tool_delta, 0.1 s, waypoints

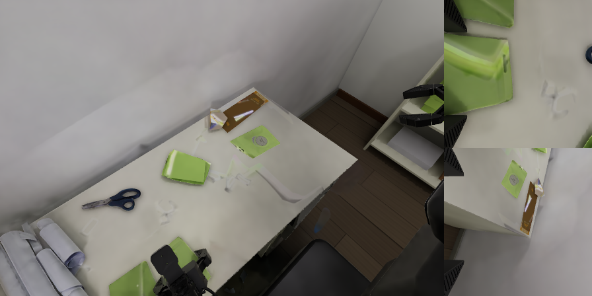R 555 556 547, -71 58 40, 48 -2 88, 108. L -121 775 119, -28 88 37, 80 0 60, 106. Camera 775, 0 82 57, 100 0 0

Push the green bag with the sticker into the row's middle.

L518497476500501500495
